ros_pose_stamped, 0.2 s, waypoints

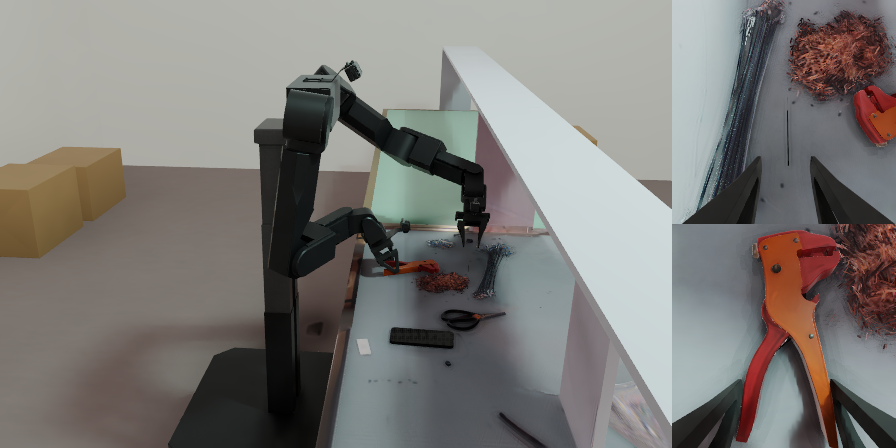R 331 54 20, 49 12 -86, 23 -97 0, 71. L 564 117 72, -4 -57 -82, -100 7 0, 40. Base. Camera 339 -1732 798, -9 93 -34, 99 10 0
right_pose: {position: {x: 0.3314, y: 0.0538, z: 0.0198}, orientation: {x: -0.959, y: -0.111, z: -0.259, w: 0.030}}
right_gripper: {position: 0.0712}
left_pose: {position: {x: 0.5644, y: 0.1169, z: 0.0724}, orientation: {x: 0.652, y: -0.697, z: 0.203, w: 0.217}}
left_gripper: {position: 0.0396}
base: {forward: 0.0000, left: 0.0000, turn_left: 0.000}

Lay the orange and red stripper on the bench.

right_pose: {position: {x: 0.3257, y: 0.0567, z: 0.0199}, orientation: {x: -0.957, y: -0.128, z: -0.256, w: 0.036}}
right_gripper: {position: 0.0716}
left_pose: {position: {x: 0.5642, y: 0.1169, z: 0.0722}, orientation: {x: 0.652, y: -0.697, z: 0.203, w: 0.217}}
left_gripper: {position: 0.0401}
